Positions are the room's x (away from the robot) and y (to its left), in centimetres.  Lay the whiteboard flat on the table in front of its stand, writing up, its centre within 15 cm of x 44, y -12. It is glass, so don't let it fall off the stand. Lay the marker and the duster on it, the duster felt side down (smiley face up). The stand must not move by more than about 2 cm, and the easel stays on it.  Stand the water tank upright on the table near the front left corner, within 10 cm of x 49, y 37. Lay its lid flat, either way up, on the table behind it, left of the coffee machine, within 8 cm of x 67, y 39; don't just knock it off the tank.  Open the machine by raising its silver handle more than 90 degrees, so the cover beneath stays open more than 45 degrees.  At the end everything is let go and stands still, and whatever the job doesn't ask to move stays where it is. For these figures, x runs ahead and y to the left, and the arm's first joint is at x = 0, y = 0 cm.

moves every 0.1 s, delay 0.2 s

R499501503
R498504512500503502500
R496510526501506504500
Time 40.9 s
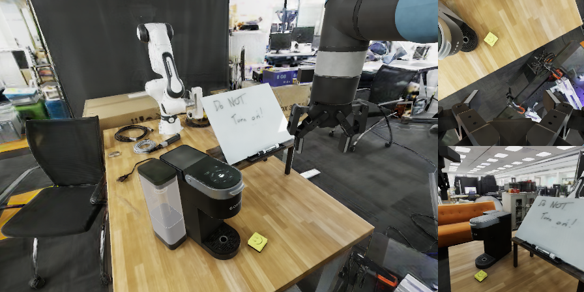C530 R547563345500600498600500498085

R495516540501510507500
R496522553501513508500
R500527564501516510500
R504533573501518511500
R511538580502520513500
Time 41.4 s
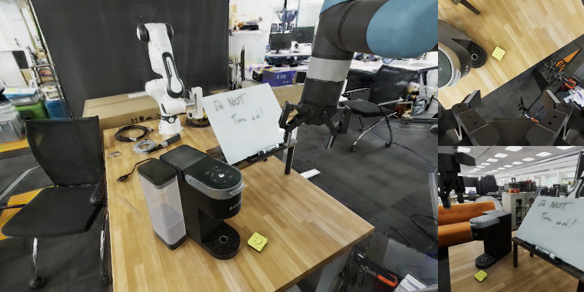C530 R545570365490599501598510482085

R518544584503522514500
R528547586504523515500
R537551585504523516500
R546554581504523516500
R554556574504523516500
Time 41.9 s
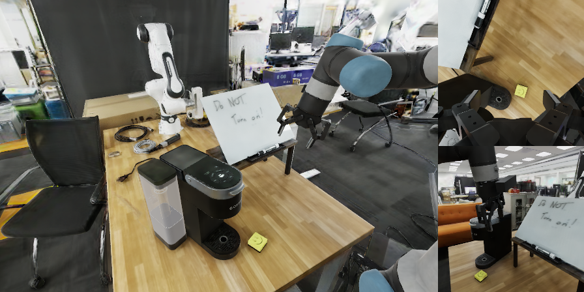C530 R553586400472595513584531455085

R560557566505523516500
R565556557506522516500
R567555547506521516500
R568553536506519515500
R566550525506518514500
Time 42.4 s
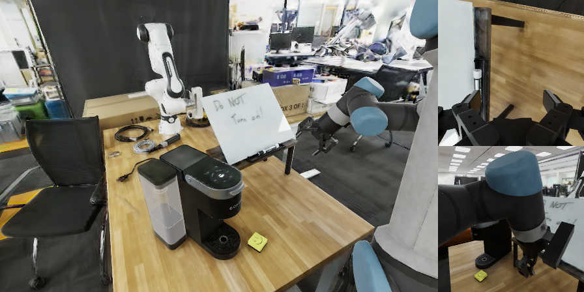C530 R582613435456582537549556433085

R562546516506517512500
R556541509506515511500
R549537503505513510500
R541531498505511509500
R532525496503509508500
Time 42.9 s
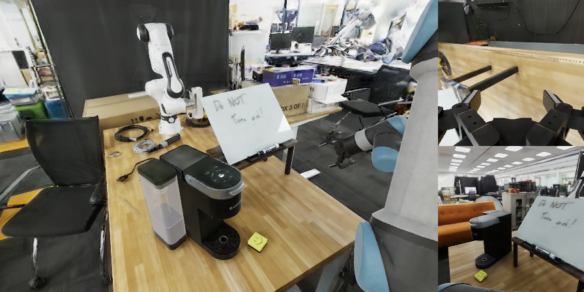C530 R608631444454569555522569431085

R523519495503506506500
R513513496501503503500
R505507497
R501503498
R500502498
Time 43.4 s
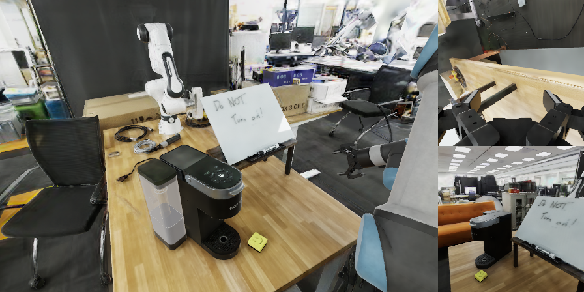C530 R620639443454562564509575434085

R500502498
R500502498
R500502498
R500502499
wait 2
R498499502501499501500
R494497511503496502500
R487493524507491503500
R480489537512486504500
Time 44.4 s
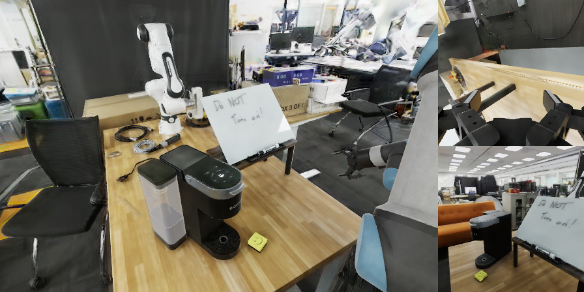C530 R619639444453561564508575435085

R472484546516481505500
R466479553520478506500
R460473556524477507500
R456468557527476509500
R453463555529476511500
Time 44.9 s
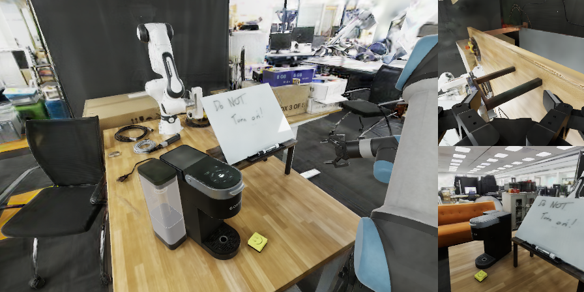C530 R609633462433542561516588456085

R451459552531477513500
R451457547532480515500
R453456541532482516500
R456455535531485517500
R459456529530488518500
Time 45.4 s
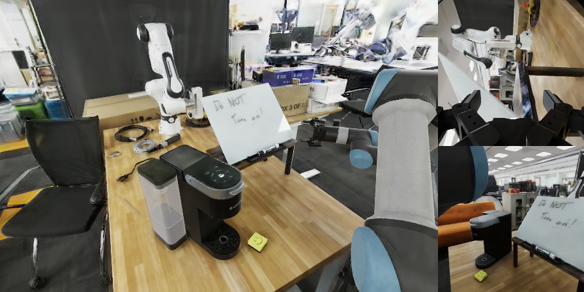C530 R586612488409496540501599512085

R464458523528491519500
R469463518526493519500
R474467513522495518500
R478473509518496516500
R483478506514498514500
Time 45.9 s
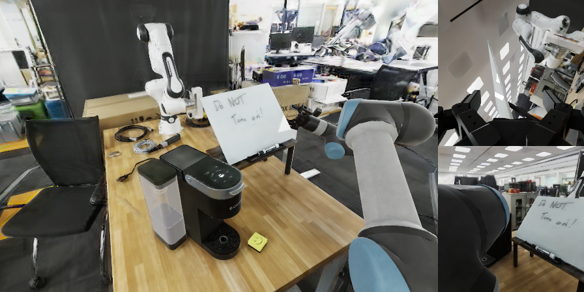C530 R571593499412456517469580551085

R487484504511499510500
R492491502506500506500
R495497501503499502500
R497500500
R497500500
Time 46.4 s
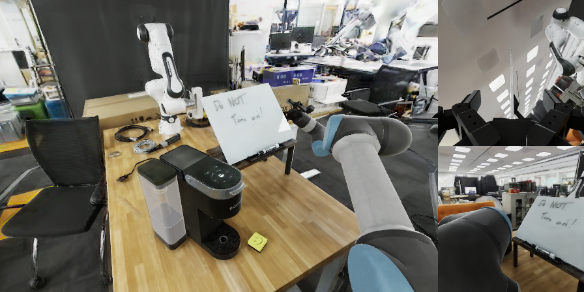C530 R567587500419442508458567562085

R497500499
R497500500
R498499500
hold
hold
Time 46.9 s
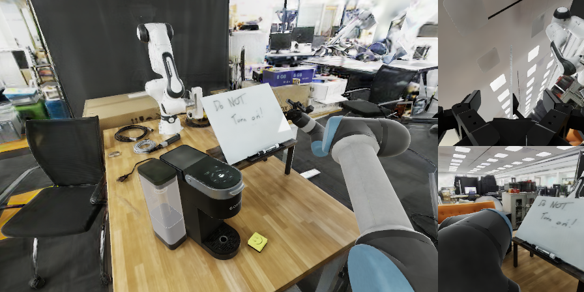C530 R567587500419441507457566562085

hold
R487490501
R464472503
R455465503
R471475501
R491490500
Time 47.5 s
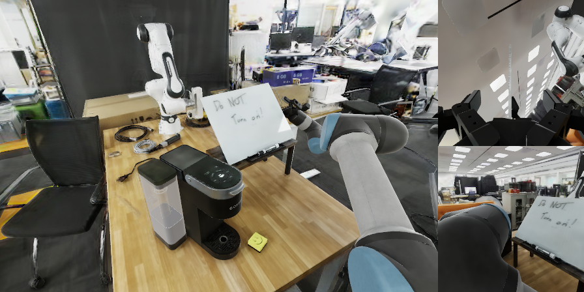C530 R559582501419441507457566561085

R500497500
R500497500
R500497500
R500497500
R501497500
R501498500
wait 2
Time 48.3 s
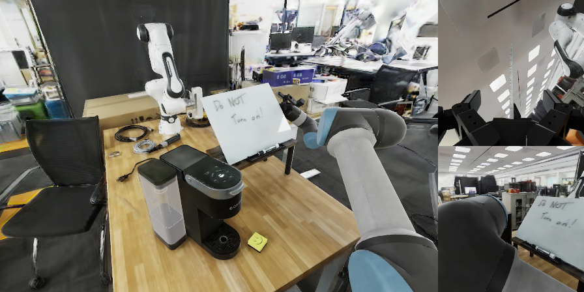C530 R554578501419441507457566562085

hold
R500499500500501501460
R500499500500501501460
R500499500500500500460
R500500500500500500460
R500502500500500500460
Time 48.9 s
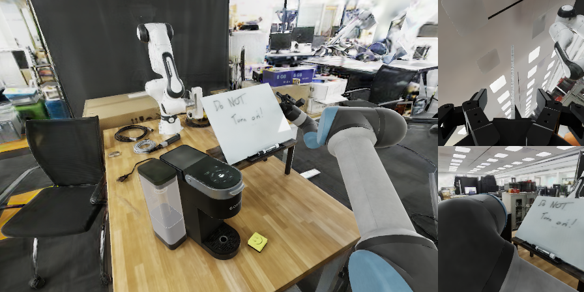C530 R554577501420441507457566562061

R501503500500500500460
R500501500500500500472
R500502500499500500487
R500502500500500500495
R500500500500500500495
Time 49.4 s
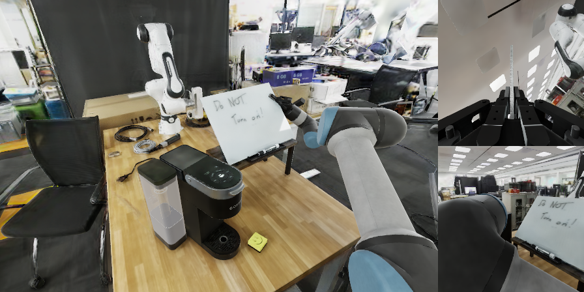C530 R554577501420441507457566562005

R500501500500500500495
hold
hold
hold
hold
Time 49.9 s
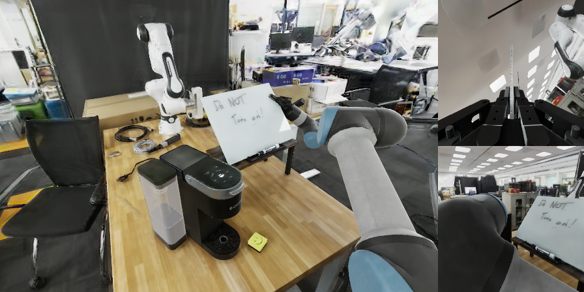C530 R554577501420441507457566562005

R503497496503500502495
R505493492505500504495
R505493493505500503495
R505493493504500503495
R506492492506500503495
R506492492505500504495
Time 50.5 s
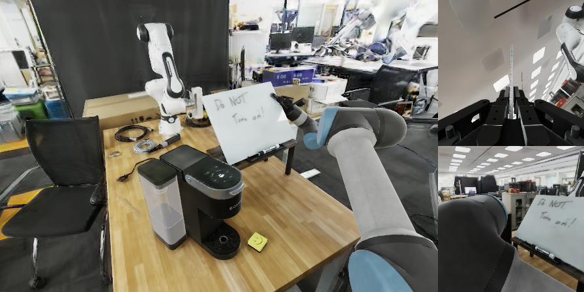C530 R556576499422438504455562565005

R507492491506500504495
R508491490506500504495
R507492491506500504495
R507493491505500504495
R508492490506500504495
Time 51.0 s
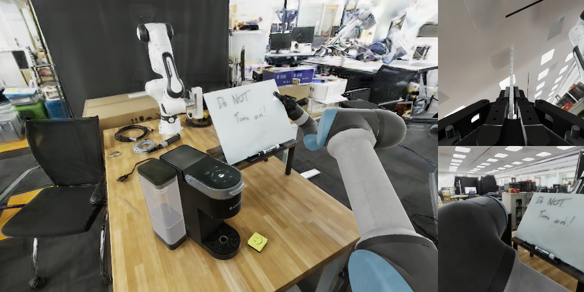C530 R558572495425434499452553569005

R507493491505500503495
R507493491506500504495
R508493490506500505495
R508494491506500504495
R507495490505500504495
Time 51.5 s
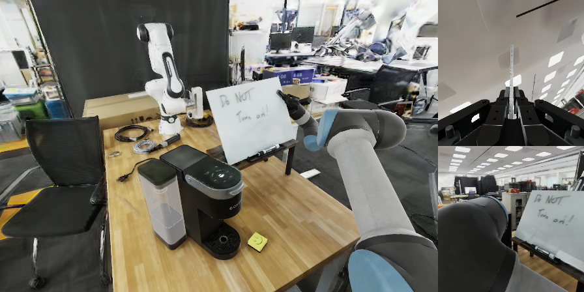C530 R561570491429430493449545573005

R508495489506500504495
R507495490505501504495
R507496491505500503495
R509495489505500504495
R508496490505500504495
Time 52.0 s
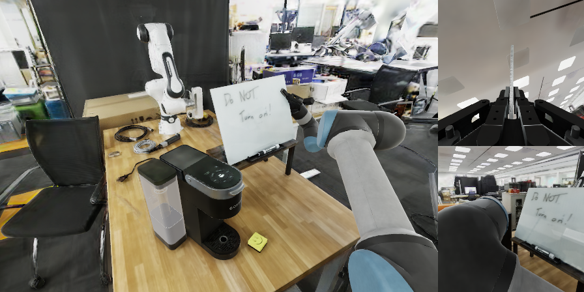C530 R564567487433426487447535577005

R508496490505501504495
R508496489506500504495
R508497490505500503495
R508498490505500504495
R509498490506500504495
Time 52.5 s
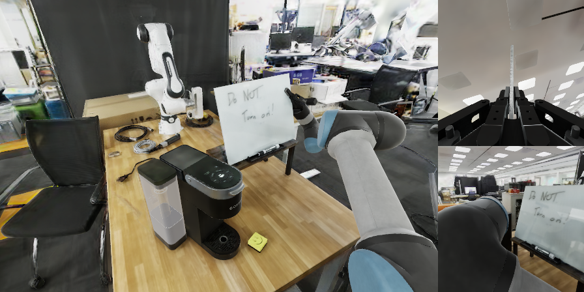C530 R568565482438424480445525579005

R508498491505500504495
R508498490505500504495
R509498489505500504495
R508499490505500504495
R508499490505500504495
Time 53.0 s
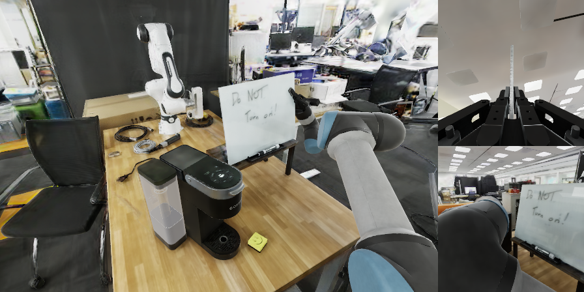C530 R571564477443422474443515581005

R509499489506500504495
R507499490505500503495
R505494495503500502495
R503489498
R502489498
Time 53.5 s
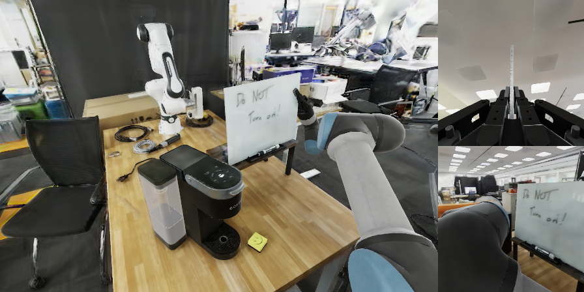C530 R574563473446422469443506582005

R501485499
R501481499
R502481500
R502481499
R502479499
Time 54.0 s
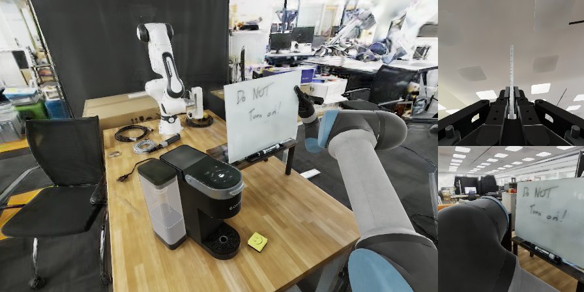C530 R574559473446422469443506582005

R502480498
R504481497
R505481495
R505481495
R506481493
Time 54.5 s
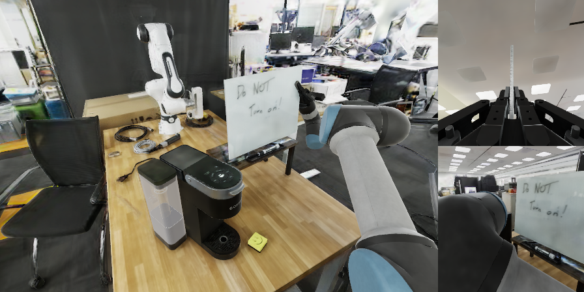C530 R574555473446422469443506582005

R507481492
R507482492
R506482493
R507482492
R506484493
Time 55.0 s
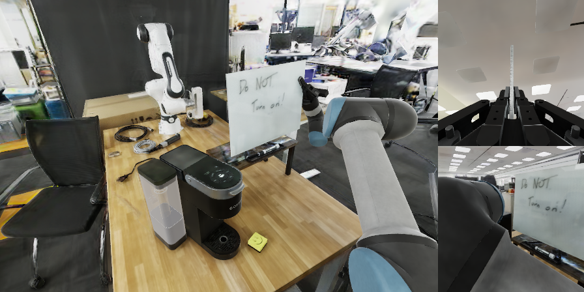C530 R576550470446422469443506582005

R504488496
R503491498
R502491498
R502492498
R502492498
R502494499
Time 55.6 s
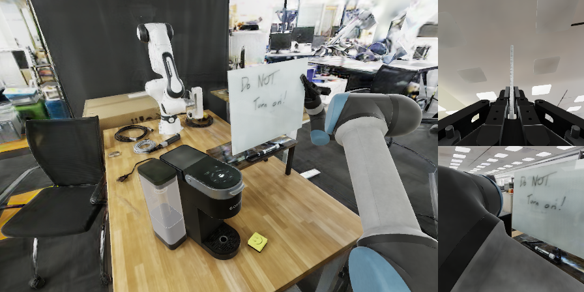C530 R577548469446422469443506582005

R501496500
hold
hold
hold
R505504498
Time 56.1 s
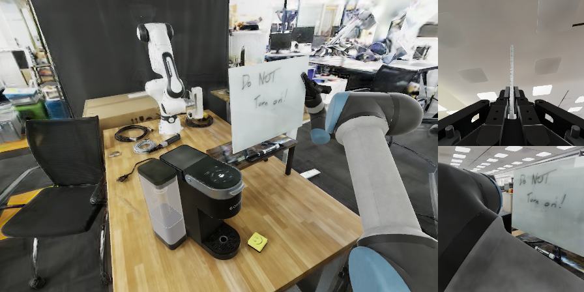C530 R577546468447422468443506582005

R519515492500501500495
R539532483500502501495
R557550472500503501495
R569564460500503501495
R576573446500504500495
R576577434499504500495
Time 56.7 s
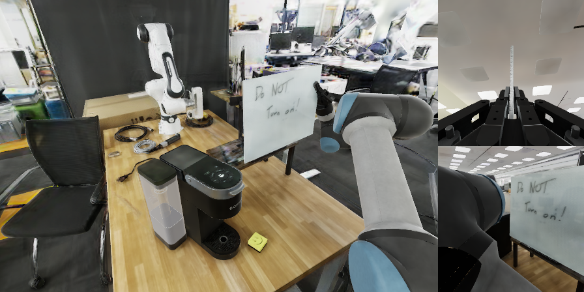C530 R596560459446422469445504584005

R571577424499504500495
R562573417499504500495
R552566414500504500495
R540558416500504499495
R528549423
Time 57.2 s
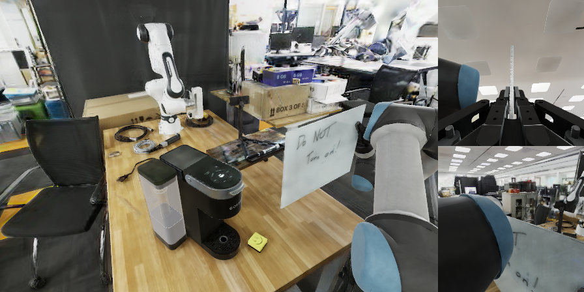C530 R625589427444423471450503587005

R517539434499502499495
R510529449
R504519469499502500495
R501511487
R499506497
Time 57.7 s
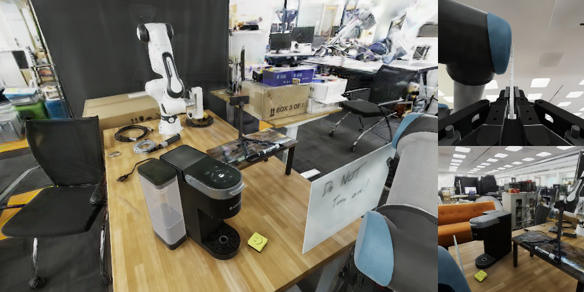C530 R636606395441425472454503589005

R499505500
R499505500
R499505500
R499505500
R500503500
R500502500
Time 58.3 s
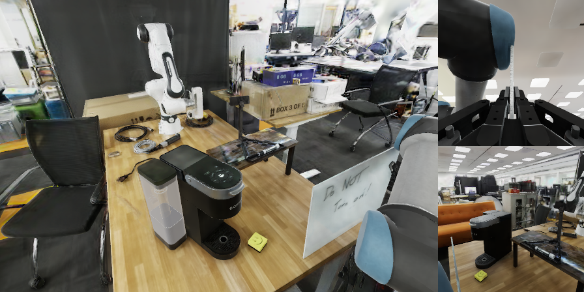C530 R636607395441424472454503589005

hold
hold
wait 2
R498505503498500500495
R497511506497500499495
R497510506497500499495
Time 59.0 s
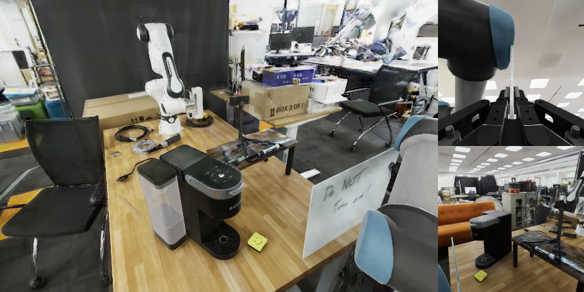C530 R635608395441424473454504589005

R496508508496500498495
R494506511495500498495
R494506511495500498495
R494504511495500497495
R493503512494500496495
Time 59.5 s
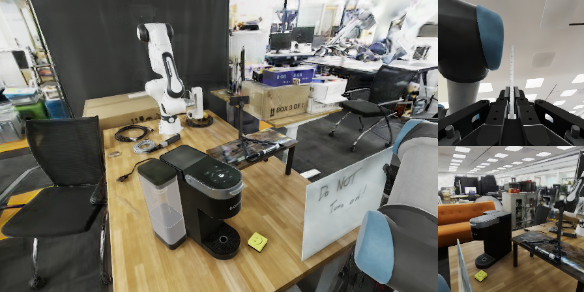C530 R634612398439423479455511589005

R493503512495499496495
R492503512495499497495
R492503513495499497495
R492503512495500497495
R493504512495500496495
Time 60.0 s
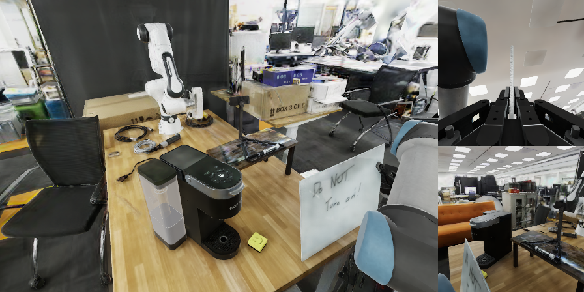C530 R631613404436424485455521587005

R492505512494500496495
R492504511495500496495
R492505511495500497495
R492505512494500497495
R492505512495499497495
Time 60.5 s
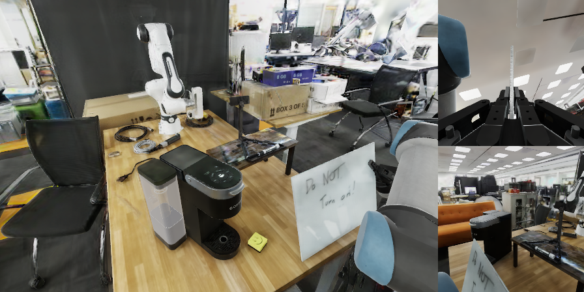C530 R629615409433426493457531585005

R492505511495499496495
R492506512495499496495
R493506511495500496495
R493506511495500497495
R493506511494500496495
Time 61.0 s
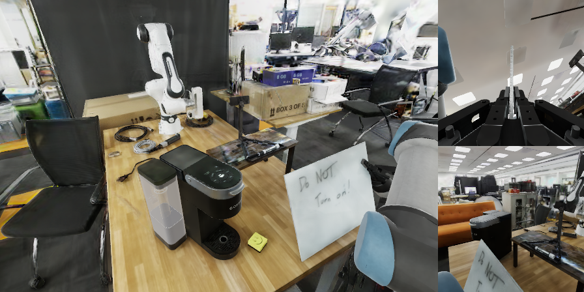C530 R626617415429429499458541581005

R493506511495500497495
R493507511495500496495
R493508511495500496495
R494507510495500496495
R494507509495500497495
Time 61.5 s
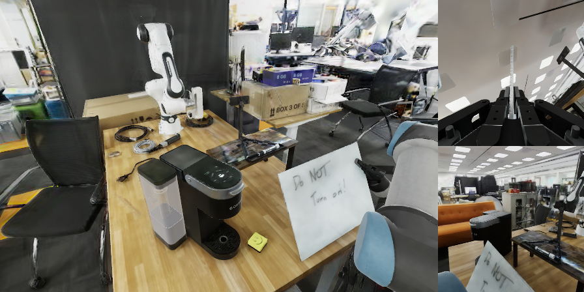C530 R624620420426433506460550577005

R493508510494500497495
R493508510495499497495
R493509510495499496495
R493510510494499496495
R494509509494500496495
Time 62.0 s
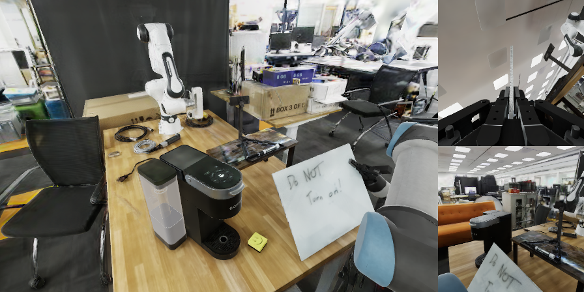C530 R622624424423437512463559572005

R494509509495500497495
R494509509495500497495
R494509508495500497495
R494509508495500496495
R494511509494500496495
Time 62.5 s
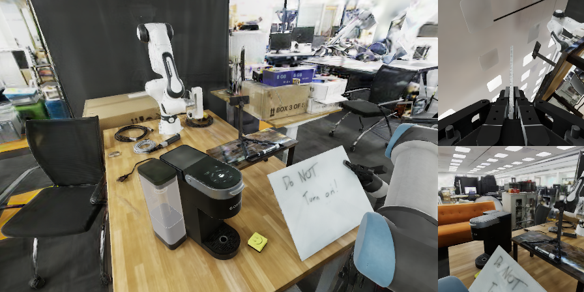C530 R620628429421442519466568565005

R495510508495500496495
R495510507495500497495
R495511507495499496495
R495511507495499497495
R495511507495500496495
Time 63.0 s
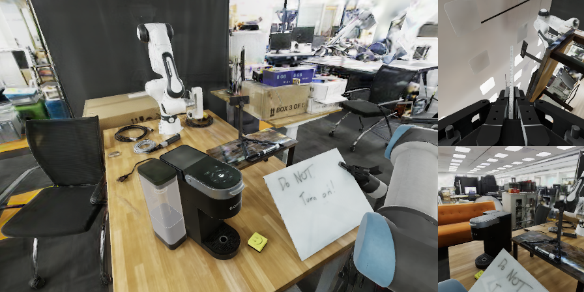C530 R618633432418448524469575558005

R494511507495500496495
R495511507495500496495
R496511507495500497495
R496512507494500496495
R496511506495500496495
